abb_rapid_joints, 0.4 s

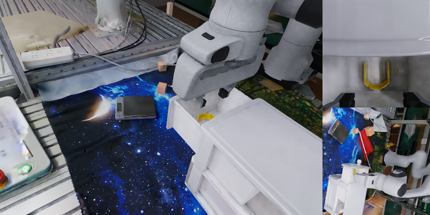R joints 4 16 7 -125 -5 141 -30, 552 102 195, 1 -2 -100, 100 -2 1, 55. Camera 841 307 453, -45 -60 -66, -83 56 6
MoveAbsJ [3.8,16.1,6.9,-124.8,-4.5,141.2,-29.7], vmax, fine, tool0;
g_MoveTo 54.7;

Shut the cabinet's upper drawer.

MoveAbsJ [-3.2,10.9,4.4,-127.0,-1.3,138.0,-41.9], vmax, fine, tool0;
g_MoveTo 28.3;
